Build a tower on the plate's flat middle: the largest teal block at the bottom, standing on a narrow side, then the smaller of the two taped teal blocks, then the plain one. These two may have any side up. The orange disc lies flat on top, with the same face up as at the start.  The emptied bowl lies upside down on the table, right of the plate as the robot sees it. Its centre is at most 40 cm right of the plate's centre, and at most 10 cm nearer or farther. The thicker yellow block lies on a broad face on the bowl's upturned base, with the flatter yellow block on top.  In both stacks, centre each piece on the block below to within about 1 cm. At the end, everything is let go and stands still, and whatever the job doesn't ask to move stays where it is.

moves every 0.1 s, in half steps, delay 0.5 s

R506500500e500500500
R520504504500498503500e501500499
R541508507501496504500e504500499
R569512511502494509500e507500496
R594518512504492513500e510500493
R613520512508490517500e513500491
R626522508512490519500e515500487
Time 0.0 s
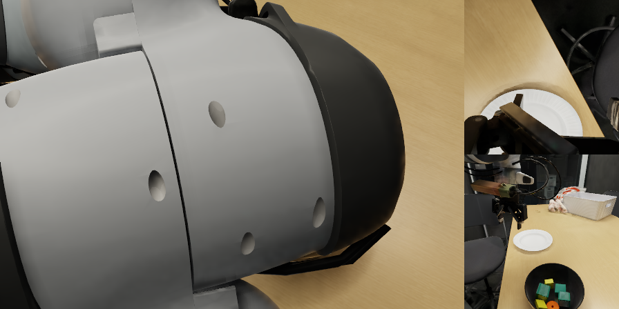C550 R456677398491599493410489458088e491560298

R633524502515488519500e514500482
R638524492519488518500e514500477
R638522484520488517500e513500472
R637520476523488514500e513500470
R632518468525490513500e512500465
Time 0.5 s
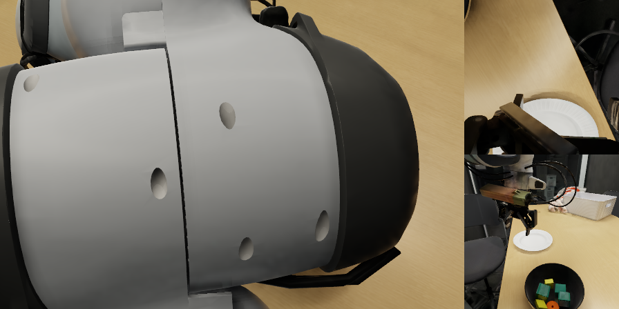C550 R471680399487599493412485455088e492560298

R622516463526490511500e509500462
R610512461526492509500e505500461
R594510461527492506500e504500462
R577506463524494503500e502500463
R557502471521494503500e499500466
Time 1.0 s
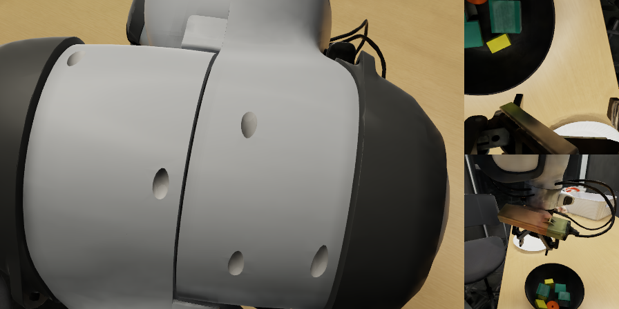C550 R498686397477597499417480448088e495560297

R536498481517496501500e499500472
R519494491514498501500e497500476
R507492499510498499500
R501492501510500499500
R503492503508500500500
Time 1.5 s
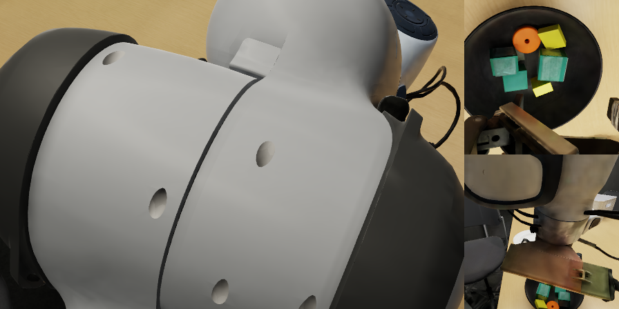C550 R518691390472596509420482442088e497560294

R503492503508500500500
R503490503507500499500
R503492500507500499500
R501494499
R499496499
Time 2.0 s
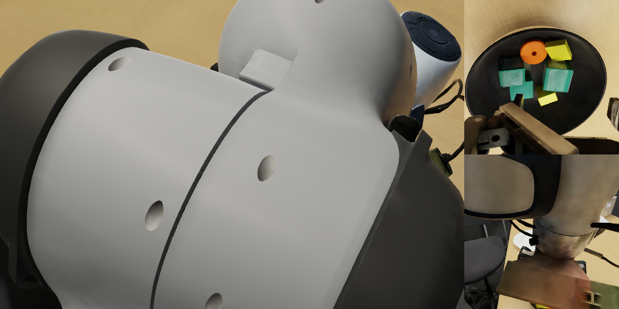C550 R522691388472595511421483441088e497560293

hold
hold
hold
hold
hold
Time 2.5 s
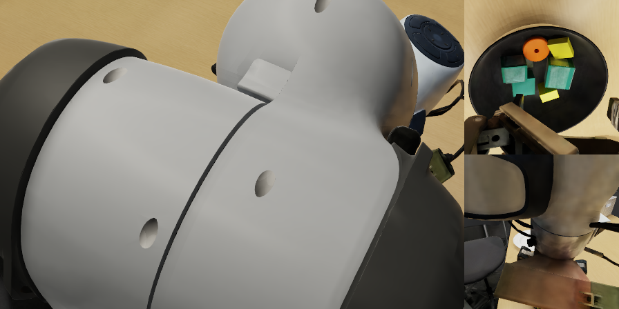C550 R522690388472595514421486440088e497560291

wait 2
R500522500497510500461
R497544500496520498461
R494552500496518498464
R493552501493514498474
R490548507494508500484
R488546511494506500494
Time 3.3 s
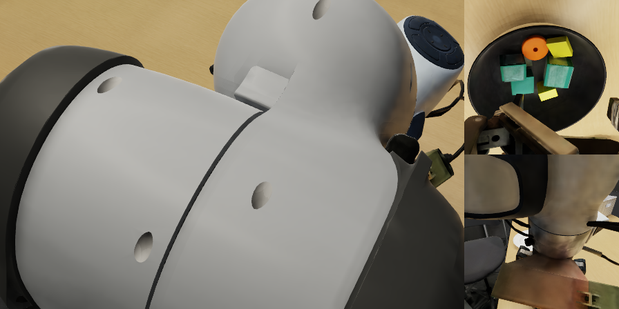C550 R522690388472595515421486440087e496560290

R486546515
R486544515
R488540513
R491532511
R491526511
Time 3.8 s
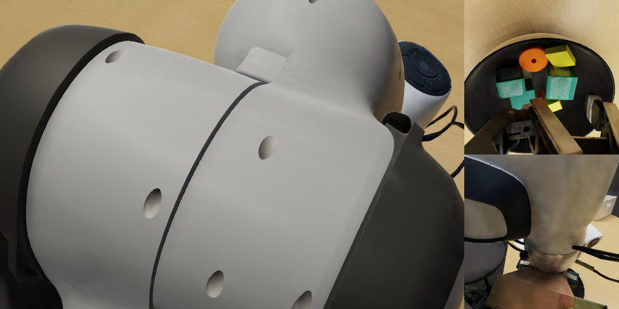C550 R521697387473595517417486447048e497560295

R491522511
R489522512
R489518512
R489516512
R488514511
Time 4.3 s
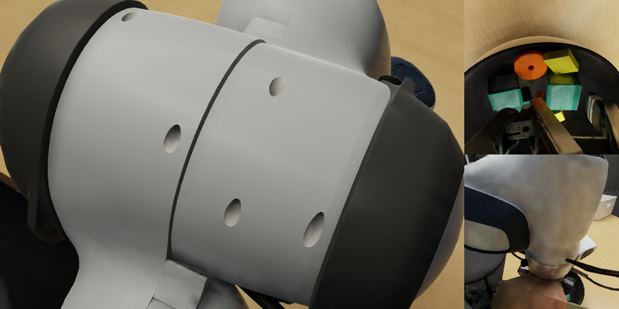C550 R519703388474595516416485448049e498561301

R491512511
R492510509
R495508510
R495506510
R495506510
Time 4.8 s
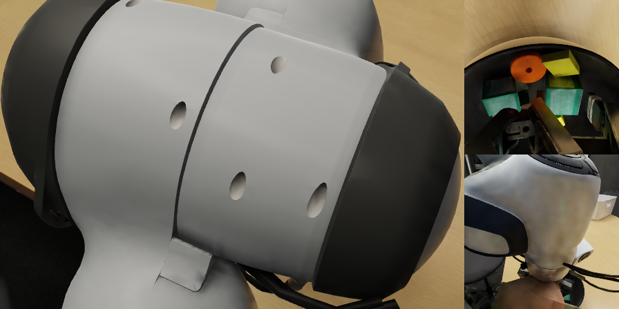C550 R518706388474595516416485448049e498561304

R495506510
R497506508
R501504507
R504502507
R505500506
R504498502
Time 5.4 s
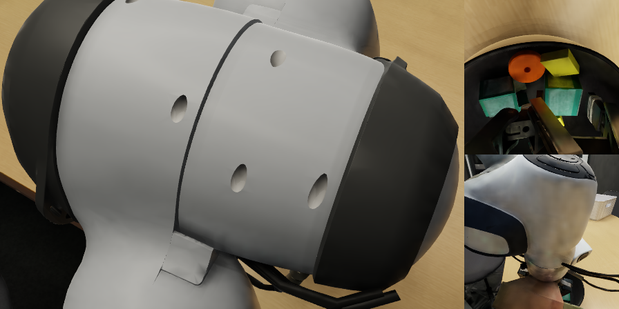C550 R517706389474595516416485448049e498561305

hold
hold
hold
R496498498
R496498498
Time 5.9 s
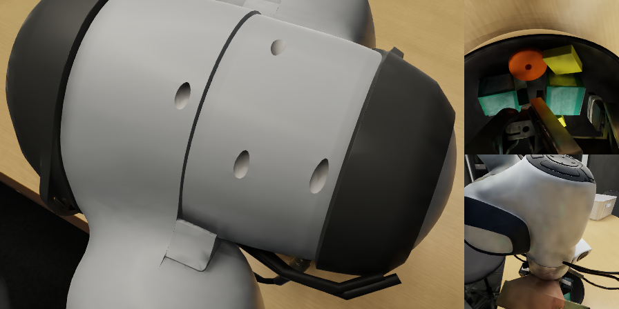C550 R517707390474595515416486448049e498561307

R496498498
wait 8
R500498500501500501460
R500498500503500500460
R500498500503500500460
R500498500500500500463
R501498499500500500463
R501498499500500500463
hold
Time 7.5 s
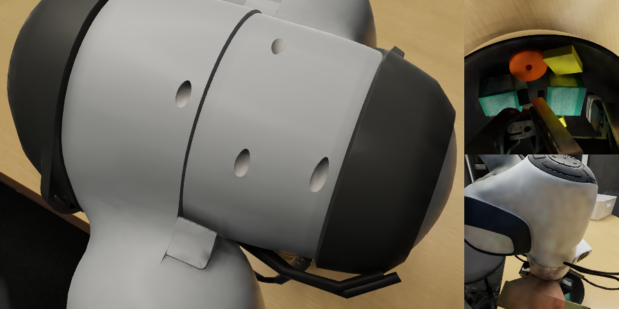C550 R517707390474595515416485447042e498561307

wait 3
R504476496
R506452495
R506420495493494490490
R506396497490490480490
R487390509485486468490
R469392522482482459490
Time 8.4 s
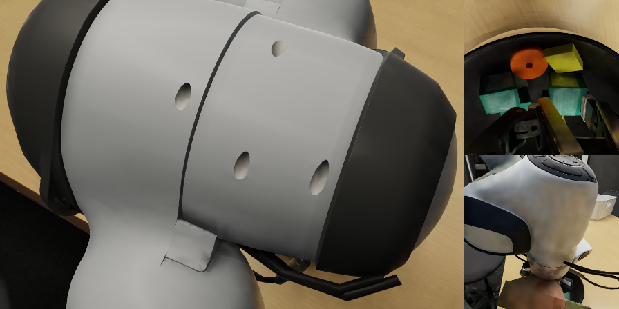C550 R517707390473595516416485447037e498561305

R451416533481482455490
R442440541481482455490
R457466536485486465490
R457482541483486467490
R453490550482486465490
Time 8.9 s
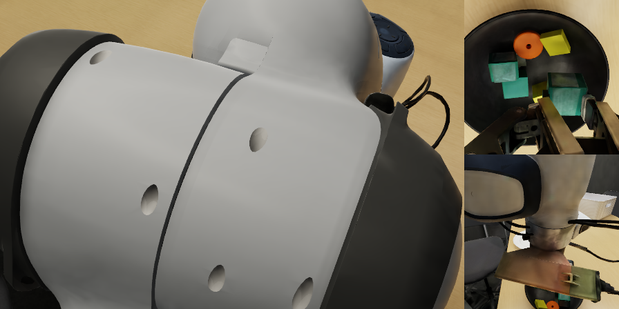C550 R516693390481598509420490441037e495560294

R459498547483488469490
R446506559482486468490
R438510563481484466490
R446512559483488469490
R435518566483486469490
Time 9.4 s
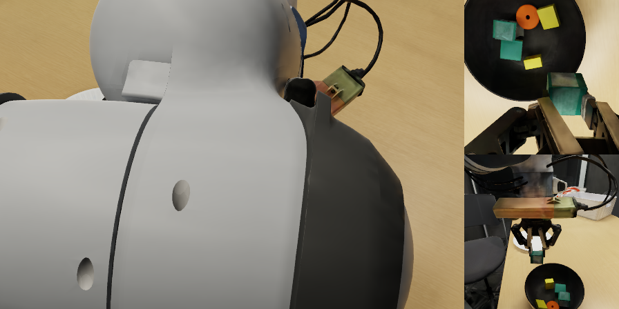C550 R505681395504600499428502430037e489560290

R431520567483484467490
R440520562486486469490
R433524566485486468490
R428528570483484467490
R437526564487486471490
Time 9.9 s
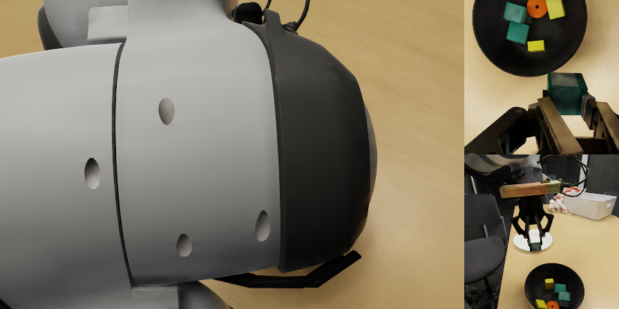C550 R495680401523597491438508422037e487560300

R428532570486484469490
R425536569486484467490
R433534563487486471490
R425540567488486468490
R422542569486484467490
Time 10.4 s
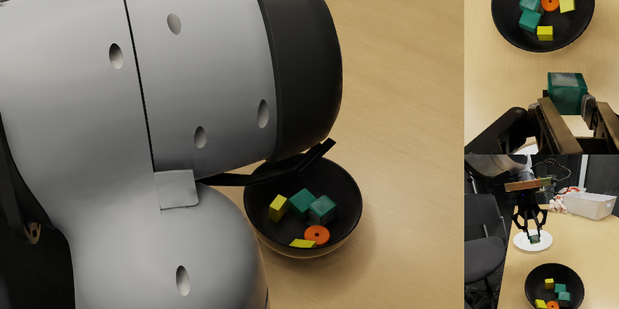C550 R485680408543589486449511414037e485563316

R433540563490486471490
R424546565489486470490
R420548566488484465490
R430544560490486471490
R424554562489484470490
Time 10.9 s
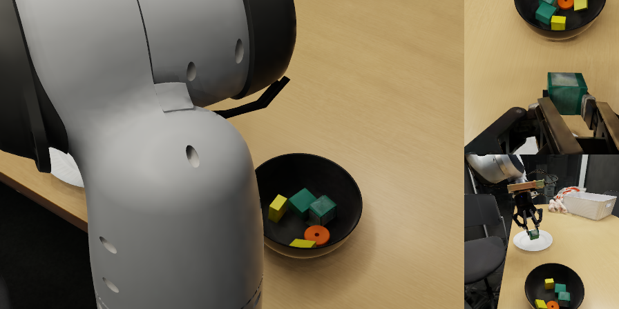C550 R474683415561578484462510408037e481570333

R426558564486482467490
R440550556489486472490
R436556555487484471490
R439558555487484471490
R451550547490486477490
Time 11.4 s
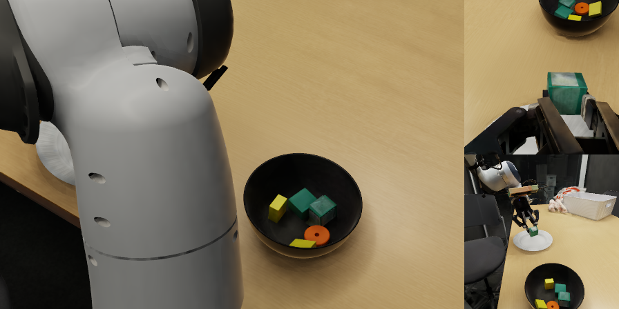C550 R463687423576564486475508403037e471583348

R455556540491488478490
R463554536493488480490
R468552534493490480490
R475552525495492486490
R480550520498496491490
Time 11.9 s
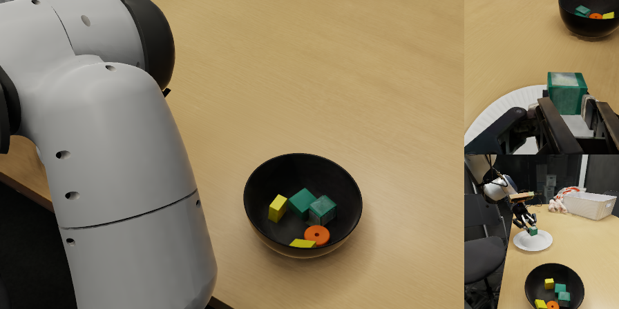C550 R453693430587549490487504401037e459599357

R485544516500496494490
R489536515
R491534514
R491534511
R491532511
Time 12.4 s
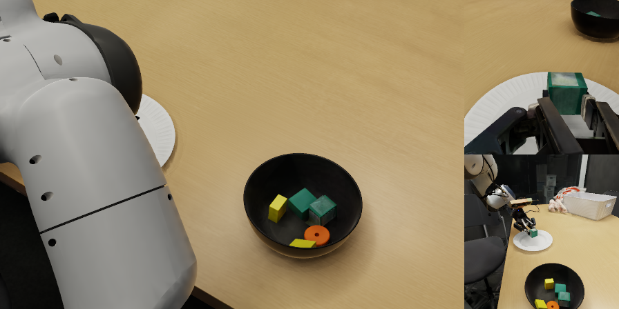C550 R449699433592539493493500400037e451612360

R490532509
R488532511
R488528511
R489526512
R489524512
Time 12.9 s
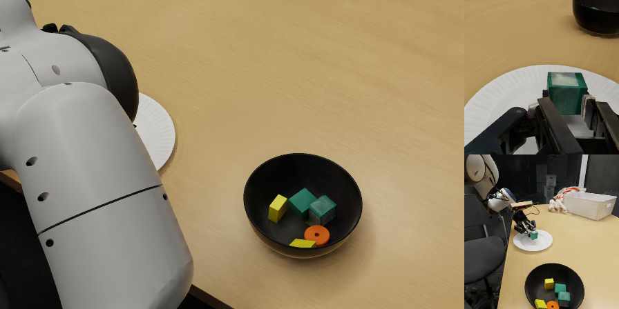C550 R448703434592538493492499400037e450615361

R491524511
R491524511
R491522508
R493518507
R495510507
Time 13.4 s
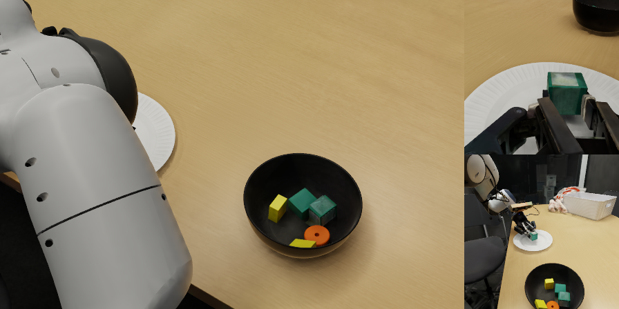C550 R448704434592538493492499400037e449617361

R498502504
hold
R501496501
hold
hold
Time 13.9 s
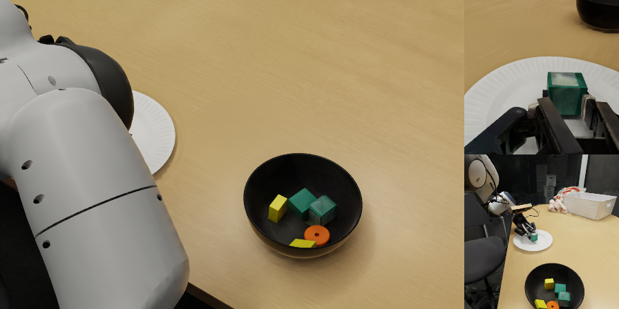C550 R447707435593537495494500400037e448620362

R502498496
R502498496
R502498496
R502498496
R502498496
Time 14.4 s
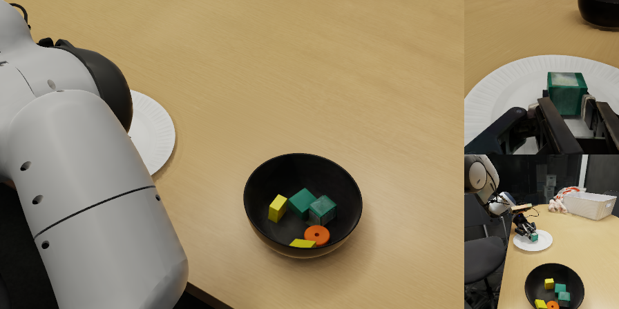C550 R447707436593537495494501400037e448620362

R502500496
R502500496
R502498496
R502500496
R502498496
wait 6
R500504500
R500504500
hold
hold
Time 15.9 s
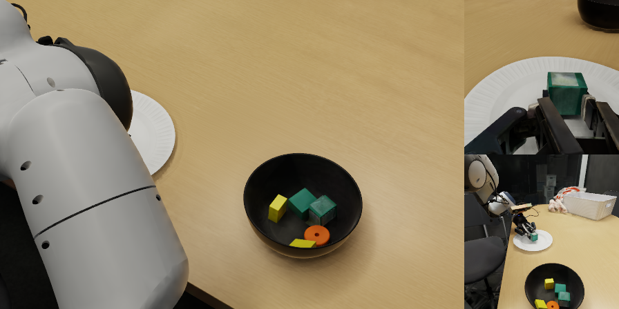C550 R447706435593537495495500400037e448620362

hold
hold
hold
R500502500500502500518
R500502500500502500518
R500500500500500500518
R499500501500500500511
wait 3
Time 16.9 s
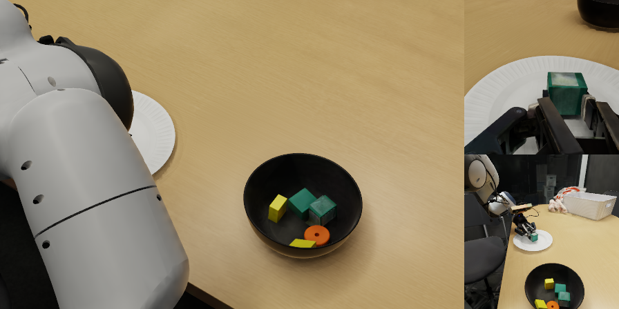C550 R447707435593537495494500400040e448620362

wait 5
R486480502
R473460503
R492440491505506509500
R518422476509514516500
R552428462513518521500
R581442452517520525500
R594460449517520525500
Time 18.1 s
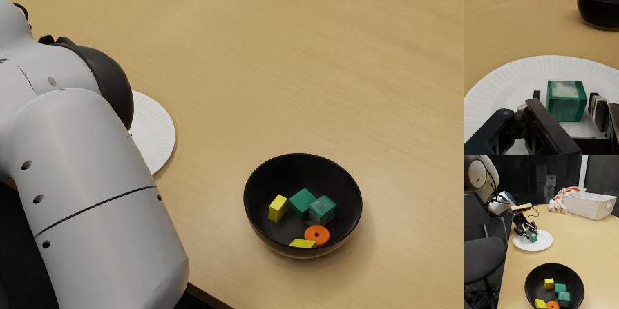C550 R447706435592538495494500400055e448618361

R602472441519518524500
R603478435519518524500
R597482432520516522500
R596482430519518524500
R596482430519518524500
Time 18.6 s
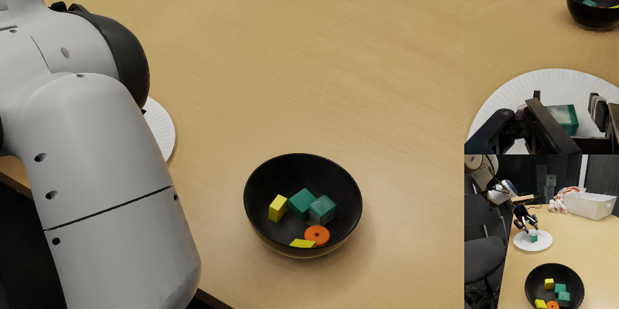C550 R450696434586549489485505401055e455606359

R593484433519518524500
R594486434521518524500
R596488433521518524500
R591488434519518524500
R593488436519518524500
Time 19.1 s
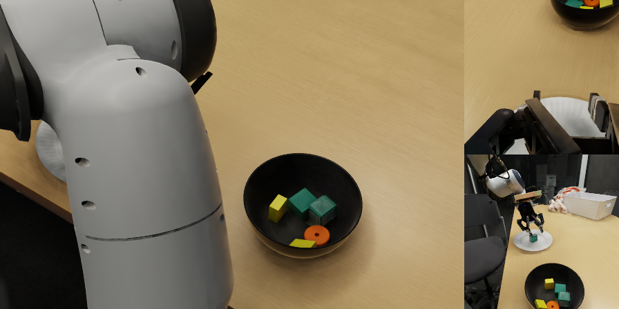C550 R466693428576564485472511405055e470587352

R591488437520518525500
R588490440519518524500
R590492438517516525500
R590492438516516526500
R585494442516514526500
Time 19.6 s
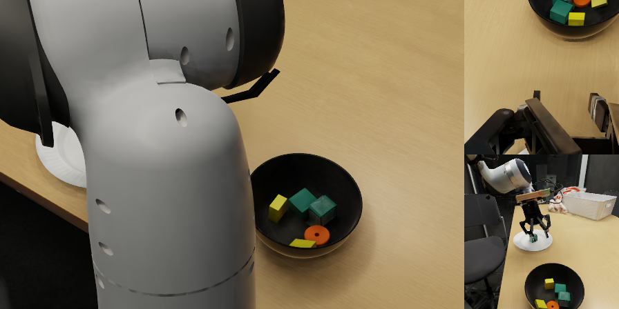C550 R482691420562577484458515410055e481573339

R585494442517514528500
R584496444517514528500
R580498445517512525500
R581502446517514525495
R578506446517512525495
